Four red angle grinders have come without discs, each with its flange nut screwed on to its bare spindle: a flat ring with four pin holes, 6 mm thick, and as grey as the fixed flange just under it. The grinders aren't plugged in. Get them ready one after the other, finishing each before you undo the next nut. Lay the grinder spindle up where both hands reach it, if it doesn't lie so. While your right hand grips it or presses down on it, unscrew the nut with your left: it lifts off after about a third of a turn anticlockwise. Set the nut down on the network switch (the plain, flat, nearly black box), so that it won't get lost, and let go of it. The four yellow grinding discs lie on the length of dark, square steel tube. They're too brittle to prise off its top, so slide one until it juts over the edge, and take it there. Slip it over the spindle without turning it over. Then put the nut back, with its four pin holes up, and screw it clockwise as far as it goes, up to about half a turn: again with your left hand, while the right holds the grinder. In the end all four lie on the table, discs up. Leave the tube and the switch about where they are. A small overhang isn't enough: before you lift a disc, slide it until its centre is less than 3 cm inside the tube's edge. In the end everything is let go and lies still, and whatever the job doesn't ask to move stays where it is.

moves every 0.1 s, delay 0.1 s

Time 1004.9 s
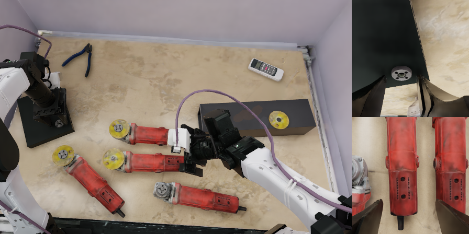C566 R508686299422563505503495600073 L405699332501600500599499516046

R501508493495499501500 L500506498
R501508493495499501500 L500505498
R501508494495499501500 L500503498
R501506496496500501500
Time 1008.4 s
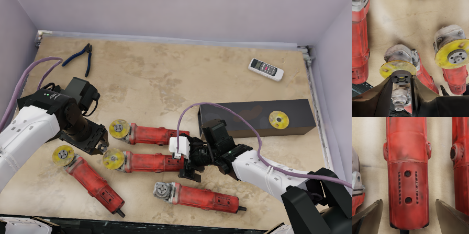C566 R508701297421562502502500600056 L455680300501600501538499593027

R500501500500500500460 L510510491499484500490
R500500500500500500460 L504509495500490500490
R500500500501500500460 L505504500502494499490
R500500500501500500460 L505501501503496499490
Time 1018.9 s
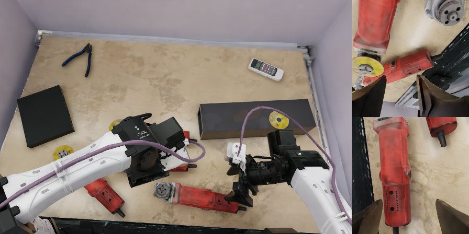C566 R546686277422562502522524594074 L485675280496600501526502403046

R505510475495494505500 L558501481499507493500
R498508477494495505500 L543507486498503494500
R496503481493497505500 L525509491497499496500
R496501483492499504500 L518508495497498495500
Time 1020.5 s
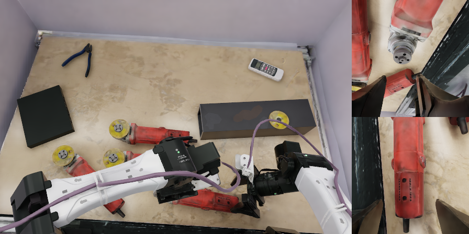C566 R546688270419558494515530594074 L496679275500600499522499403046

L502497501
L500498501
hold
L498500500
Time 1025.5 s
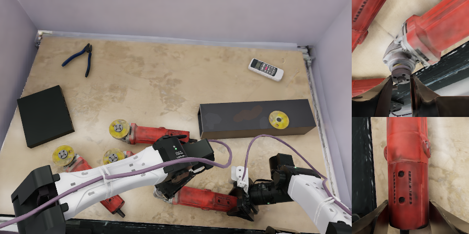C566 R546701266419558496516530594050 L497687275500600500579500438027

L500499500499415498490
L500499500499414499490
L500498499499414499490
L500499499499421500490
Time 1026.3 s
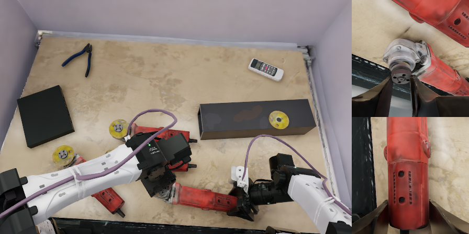C566 R546701266419558496516530594050 L496686275500600501579500562027

L500501500499489500490
L500501500499493500490
L500501500499495499490
L500501500500496499490
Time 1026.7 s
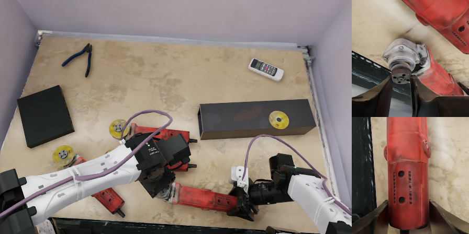C566 R546701266419558496516530594050 L496686275499600500576501565027

L500501500500496499490
L498497499499496500490
L497493498499497501490
L494490496498497502490
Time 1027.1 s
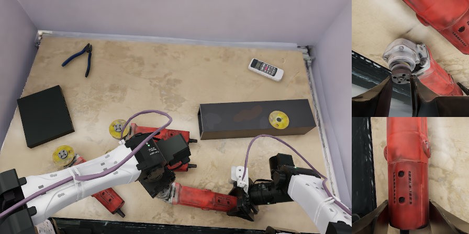C566 R546701266419558496516530594050 L496686275499600500575501566027

L492486495497497503490
L489475501498498501490
L486464509500498499490
R500500500500500499524 L465465523501502498490
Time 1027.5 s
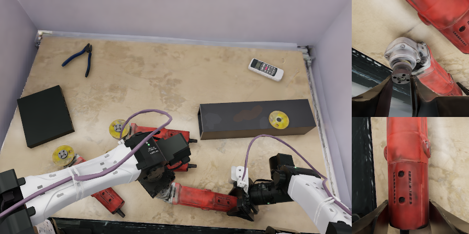C566 R546701266419558496516530594050 L495684275497600499575503567027

R500500500500500499524 L447467536502506496490
R500500500500500499523 L430475543503511496490
L422485541503516497490
L419497534501521500490
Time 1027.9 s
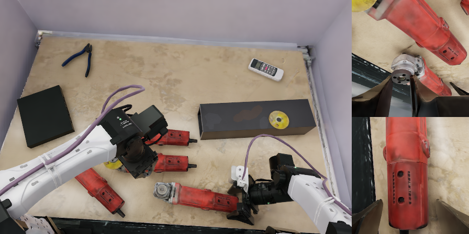C566 R546701266419558496517530594073 L478678290501600501575499566027

L421503534501524500490
L423504535501526500490
L424504537502527499490
R500493494495499500500 L426506539502527499490
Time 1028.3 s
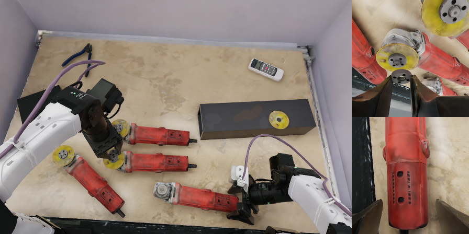C566 R546701266419558496517530594073 L453680302499600499584501555027

R499485488491499501500 L426508541501527499490
R500472499495499501500 L427507546503526499490
R502462513501499500500 L428504550505526498490
R502463511500499500500 L427507553507525499490
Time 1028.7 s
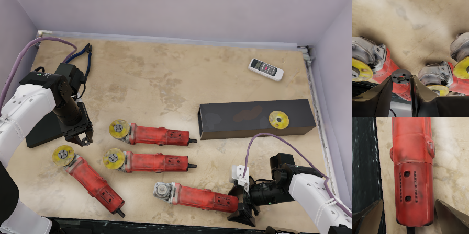C566 R546694268419559496517530594073 L428686316500600495593502537027

R500470499495499501500 L427510554508525500490
R508475497492498497500 L435517549508521500490
R517475505495497492500 L443523543507517501490
R534474534502493481500 L463524528506513500490
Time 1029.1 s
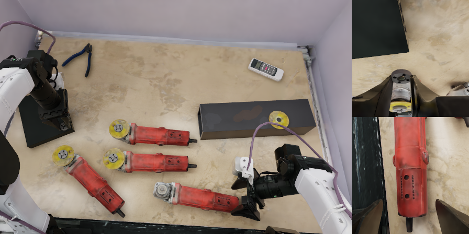C566 R549686271422562493517531593073 L409694328500600497597500522027

R547478554506489474500 L478522518504509500490
R556485565506485466506 L489513511504506500490
R561492568506483460506 L494508506503504500490
R563495566506482457511 L496504504502502500490
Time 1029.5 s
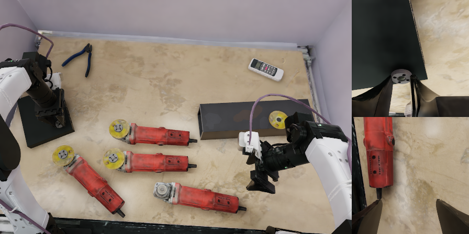C566 R562681291441580494516520597079 L406699331500600498599500517027

R564495567507481455507 L497502502
R559494567507481457505 L497500502
R556494568507481459500 L497499502
R547497564506483467500 L497499502
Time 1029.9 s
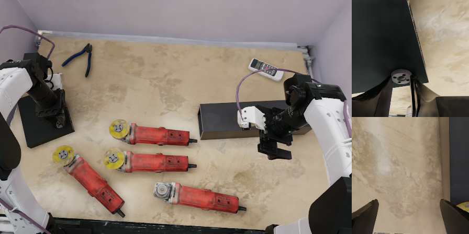C566 R578678313478597495507507600085 L406700331500600498599500516027

R540500560506485474500 L497499502
R531507544503488483500 L498499502
R524512532501491489500 L498499501
R516513517500494493500 L498499501
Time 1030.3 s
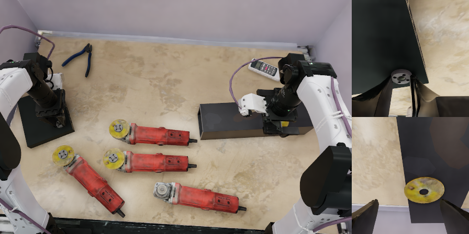C566 R587680326497600496497504600085 L406700331500600498599500516027

R512511510500496495500 L498499501
R509506507501497497500 L498499501
R508505505500497498500 L499499501
R507505503499497498500
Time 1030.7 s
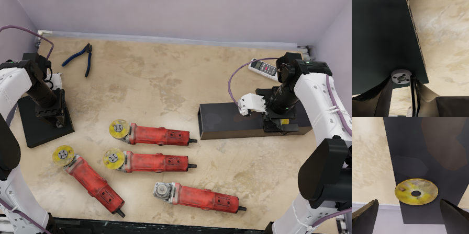C566 R588682328499600496496503600085 L406700331501600499599499516027

R506505502499497498500
R506505502499498498500
R506504502499498498500
R505505502
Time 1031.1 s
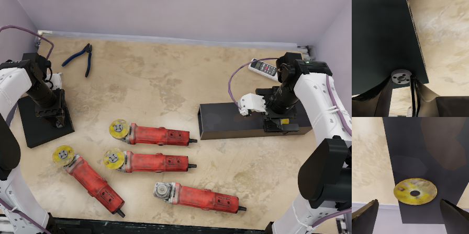C566 R588682328500600497494503600085 L406700331501600499599499516027

R505504501
R503502501
R502499501
hold
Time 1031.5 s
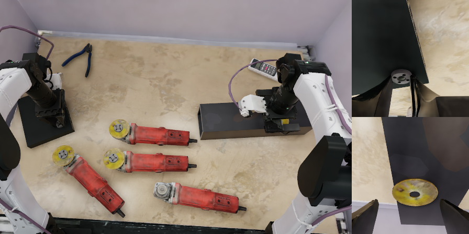C566 R590683329501600495493505600085 L406700331501600499599499516027

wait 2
R500502502 L499499501501500500520
R500505504501500500500 L499499501501500500520
R501507504 L499499501501500500519
R501509503 L500497500
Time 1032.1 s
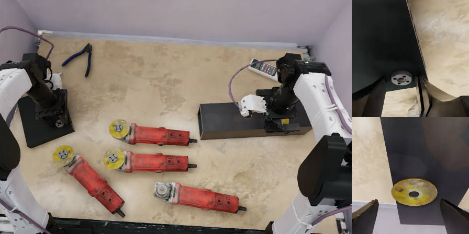C566 R590684329501600496493504600085 L406701332501600500599499516046

R501510501 L500496498
R500510499 L501496498
R500509499 L501492495498500500500
R500509499 L502488492496500499500
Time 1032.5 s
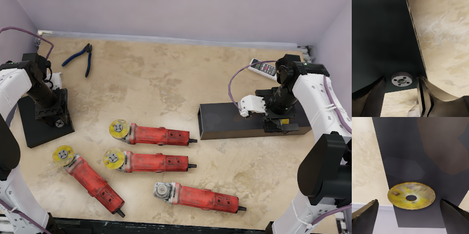C566 R590686330501600497493503600085 L406701332501600500599499516046

R500508499 L501482496498500500500
R500508498 L500476501501500500500
R500508496 L499478505
R501508494 L499482505
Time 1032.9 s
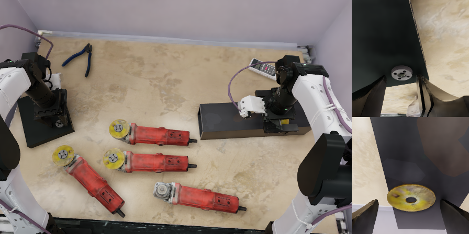C566 R590686330501600497493503600085 L406698331501600499599499516046

R501507490 L500488503
R501507486 L500492501
R501506484 L500493501
R501505483496500501500 L500493501
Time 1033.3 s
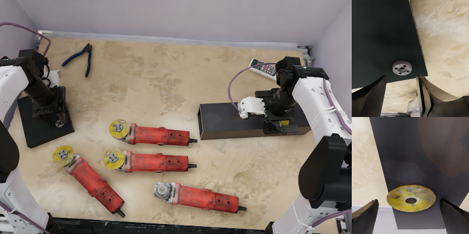C566 R590686330502600501492499600085 L406696332501600500599499516046

R501504482495501501500 L500494502
R501504481494501501500 L500495502
R501504481494501501500 L500497501
R501504481494501501500
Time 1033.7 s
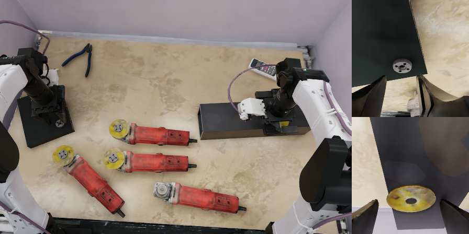C566 R590686330502600502492498600086 L406695332501600500599499516046

R501503481493502501500
R501503481493502501500
R501502481493502501500
R501502482493502501500
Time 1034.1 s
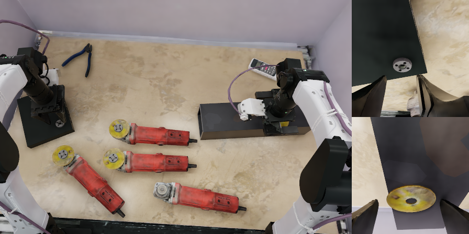C566 R590686329502600502491498600086 L406695332501600500599499516046

R500501481493502501500
R499501482493501501500
R499497483493501501500
R499493485493501501500
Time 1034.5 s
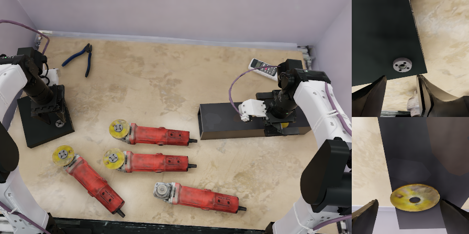C566 R591686328502600500492500600086 L406695332501600500599499516046

R499488498499501500500
R500483511506501500500
R499478517517503500500
R498473520527504500500
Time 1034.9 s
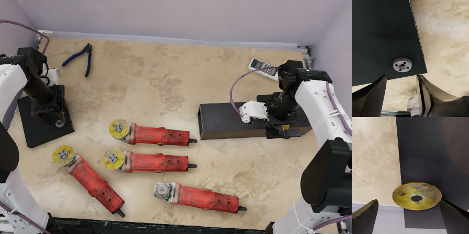C566 R591686326502600497492503600086 L406695332501600500599499516046

R497471514536505499500
R496469511542506499500
R496471512545507499500
R496473516547507499500
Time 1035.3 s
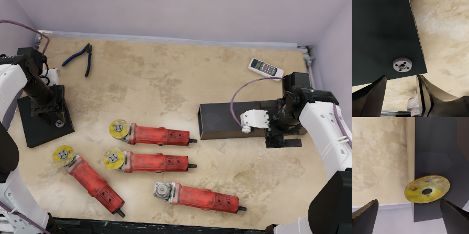C566 R590683318504597524496476597086 L405695332501600500599499516046

R496476518548507499495
R495476519548507499495
R494473522549507499493
R494469525549507500500
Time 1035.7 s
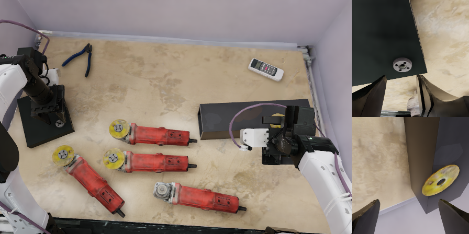C566 R590685313509587548500451587081 L405695332501600500599499516046

R495468526548507501494
R495467525547507501500
R495464526545506501495
R494461527544505502500
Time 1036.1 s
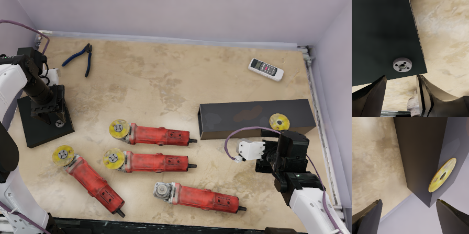C566 R589689311515568572502427568074 L405695332501600500599499516046

R496455529544505502495
R496451529544505503500
R496454527541504503495
R495459524537503504500
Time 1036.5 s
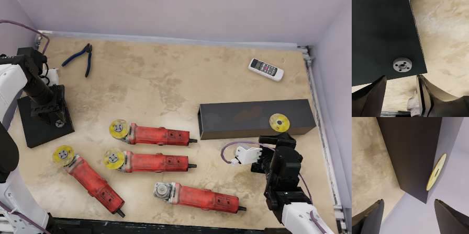C566 R589689313518552584502415552069 L405695332501600500599499516046

R495460523535503504495
R495457524534502504500
R495464524529502503495
R495472521524501503500
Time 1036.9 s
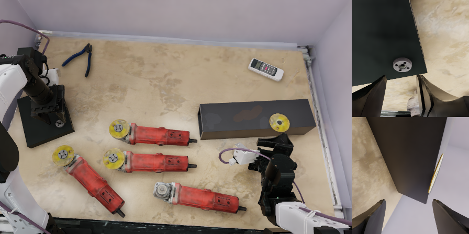C566 R590692314520541589502409541063 L405695332501600500599499516046

R496476522520501503494
R496476524518500503495
R497470527518500503495
R497466529519500503500
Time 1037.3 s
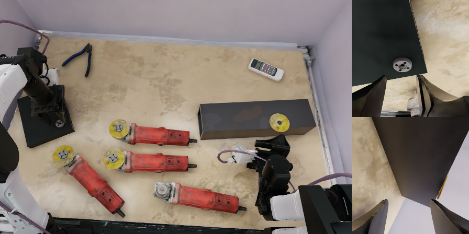C566 R590696315520541589502409542057 L405695332501600500599499516046

R497463528519500503500
R496465524518500503500
R496467520516500503500
R496469518515500503500
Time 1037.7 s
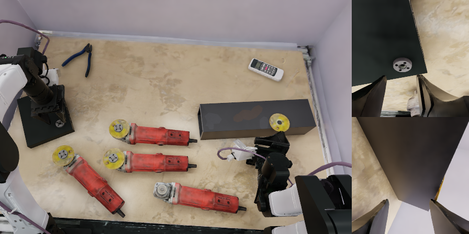C566 R590694318520538590502408539056 L405695332501600500599499516046

R496469518515500503500
R496470518515500503500
R497471516514500503500
R499477511512500502500
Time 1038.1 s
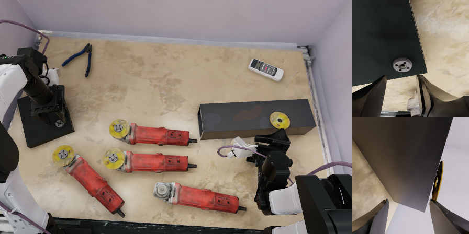C566 R590691321520533592503406533056 L405695332501600500599499516046

R499484506508500502500
R499490503505500501500
R499495502
R499498501
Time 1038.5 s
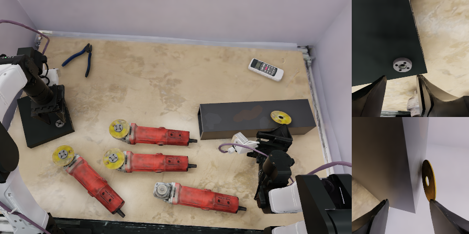C566 R590687322520527594504404527056 L405695332501600500599499516046

hold
hold
hold
hold
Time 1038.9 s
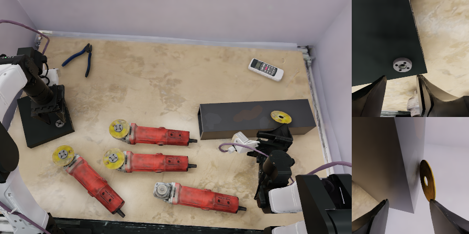C566 R590687322520527594504404526056 L405695332501600500599499516046

R499501499500500500489
R499501499500500500489
R499500498500500500480
R499501498499500500487
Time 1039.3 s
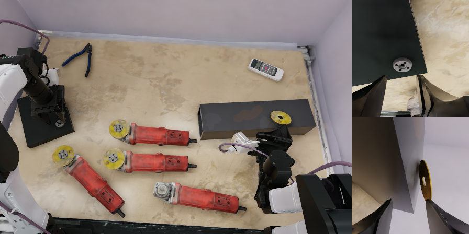C566 R590686322520526594504403526043 L405695332501600500599499516046

R500502497499500500477
R500501497499500500485
R500501497499500500478
R500501497499500500487
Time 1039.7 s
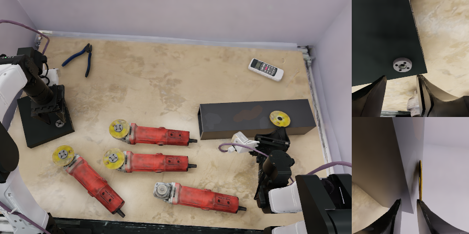C566 R589686322520526594504403526016 L405695332501600500599499516046

R500502497499500500492
R500502497
R500504497
R500504497
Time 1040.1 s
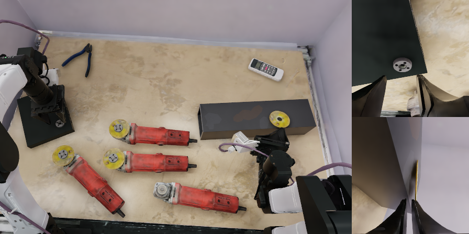C566 R589686322520526595504403525006 L405695332501600500599499516046

R500504497
R500506493497500499500
R500507490497501499500
R499505487497500499500
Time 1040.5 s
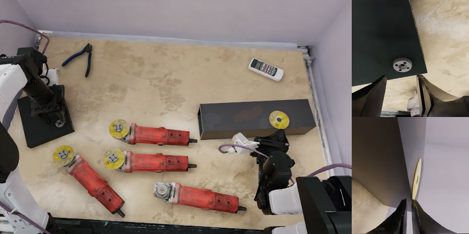C566 R589687321520528594504404527006 L405695332501600500599499516046

R498503485497500500500
R499507485493500500500
R499514485488500499500
R499511490487500499500
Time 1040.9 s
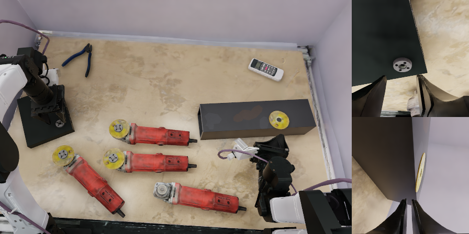C566 R588686317520530593504404529006 L405695332501600500599499516046

R500507492486499499500
R500499496487499500500
R499493501487498501500
R499497502483497501500
